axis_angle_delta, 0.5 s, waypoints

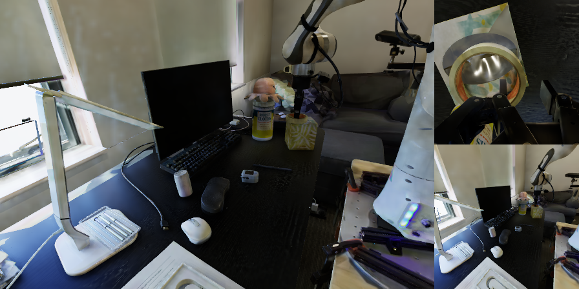R 375 -341 175, 0 0 -100, -16 99 0, 42. Camera 165 633 482, 50 -76 -43, -85 -53 -4

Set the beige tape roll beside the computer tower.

position: 0.2 0.0 -2.6; rotation: -0.45 0.36 0.82 0.2; gripper: 4.3
